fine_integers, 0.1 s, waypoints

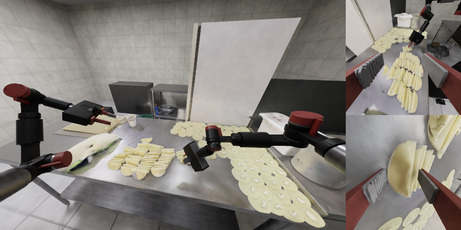R 494 -89 23, 42 26 -87, 75 44 49, 50. L 531 331 308, 11 -89 -43, -99 -13 1, 60. Base. Camera 100 2 583, 87 0 -50, 0 -100 0
49410,-8922,2294,14049,24449,6527,4957,53118,33056,30759,16461,-14432,10258,6032,0,0,0

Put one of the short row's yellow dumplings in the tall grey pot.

49410,-8922,2294,14075,24677,6197,4927,53195,33081,30822,16498,-14379,10267,6008,0,0,0
